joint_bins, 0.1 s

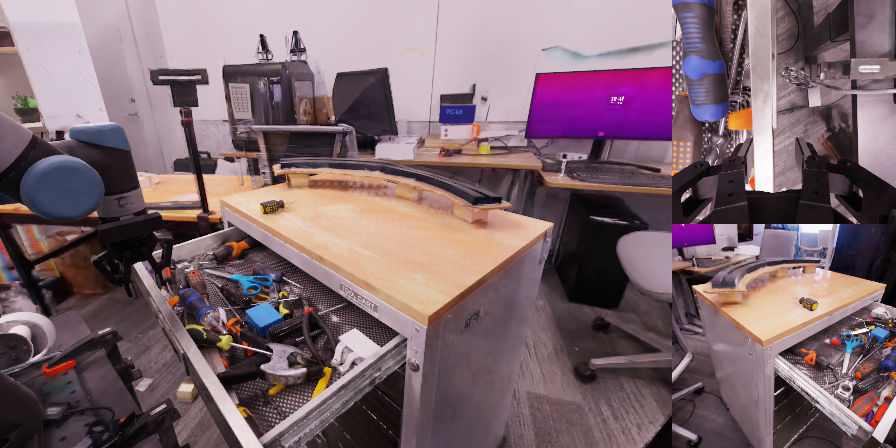R joints -168 -100 150 -140 -90 102, 240 189 -58, 0 0 -100, -100 -1 0, 36. Camera 188 -482 294, 58 72 -39, 77 -64 -3

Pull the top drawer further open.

127 121 123 141 128 126 107
